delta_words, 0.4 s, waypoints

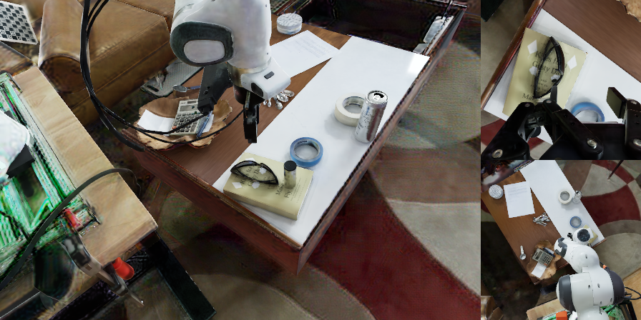R -26 561 526, -3 100 2, 9 -2 100, 66. Camera 725, -8 79 61, 99 10 0

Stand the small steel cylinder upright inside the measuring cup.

R right 84 up 14 near 84 tipnear 2 cw 17 tipright 1 close 1
